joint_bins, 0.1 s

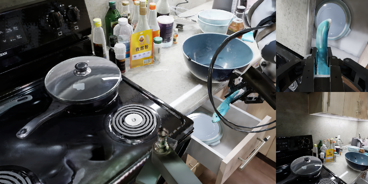R joints -12 5 2 -153 116 165 -48, 418 -94 97, 49 14 -86, -83 -24 -51, 23. Camera 82 571 667, 61 -48 -63, -62 -79 0

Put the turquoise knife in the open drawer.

129 138 124 134 137 126 118 0
